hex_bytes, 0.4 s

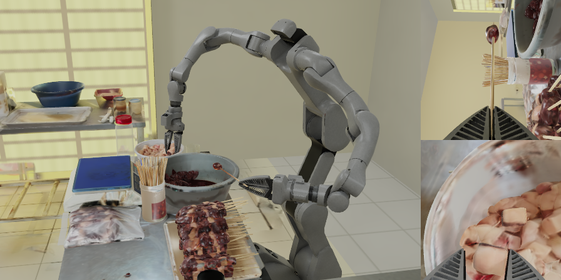R -199 830 2091, -9 98 -15, -86 0 51, 48. L 116 680 1410, -94 1 35, 1 100 0, 2. Camera 905, 0 34 94, 100 0 0

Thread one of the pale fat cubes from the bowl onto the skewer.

801806806800810819BCD800800800800800800FFF
